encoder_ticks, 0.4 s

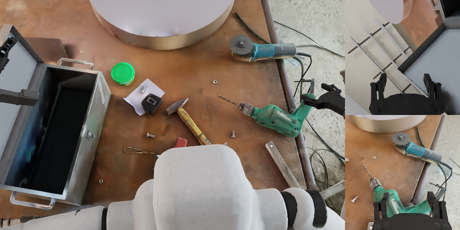R joints -22 43 56 -118 11 57 72, 359 -431 253, 74 31 -59, 40 -92 2, 72. L joints -105 97 85 -98 21 -32 -41, 498 478 404, 87 -14 -47, -30 62 -73, 72. Camera -38 47 1151, 37 -2 -93, -9 -100 -1
1794,2536,2681,703,2176,2691,2867,72,851,3148,3011,935,2291,1684,1581,72

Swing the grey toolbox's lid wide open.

1794,2536,2681,703,2176,2691,2867,72,838,3146,2995,923,2259,1699,1545,71
